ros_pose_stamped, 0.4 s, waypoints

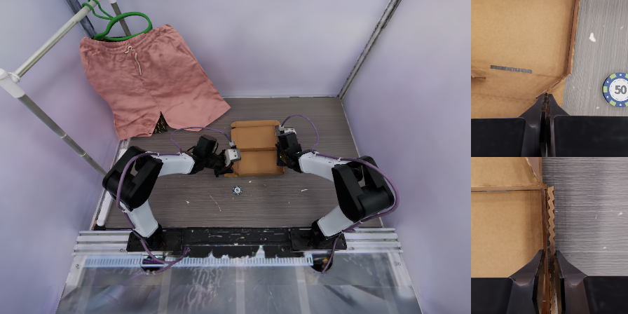R 340 -206 28, 63 1 -78, 1 -100 0, 8. L 288 16 30, 12 -79 -61, -99 -16 1, 0. Camera -116 -7 855, 49 1 -87, -1 -100 -1
right_pose: {position: {x: 0.3397, y: -0.2064, z: 0.0282}, orientation: {x: -0.943, y: -0.007, z: -0.333, w: 0.002}}
right_gripper: {position: 0.0080}
left_pose: {position: {x: 0.2876, y: 0.0161, z: 0.0299}, orientation: {x: 0.684, y: -0.579, z: 0.336, w: 0.291}}
left_gripper: {position: 0.0000}

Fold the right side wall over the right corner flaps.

right_pose: {position: {x: 0.3389, y: -0.2061, z: 0.0278}, orientation: {x: -0.943, y: -0.007, z: -0.332, w: -0.001}}
right_gripper: {position: 0.0020}
left_pose: {position: {x: 0.3015, y: 0.0020, z: 0.0319}, orientation: {x: 0.683, y: -0.575, z: 0.338, w: 0.297}}
